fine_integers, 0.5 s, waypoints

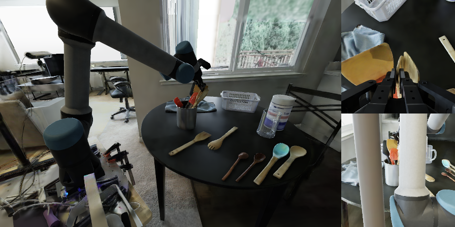R 699 -94 262, 58 -2 -81, -35 -91 -23, 5. Camera 7 -570 509, 60 67 -45, 73 -68 -3
69861,-9358,26180,-28212,6226,-9149,544

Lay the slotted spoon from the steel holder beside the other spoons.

73071,-10532,43817,-28233,6243,-9076,9
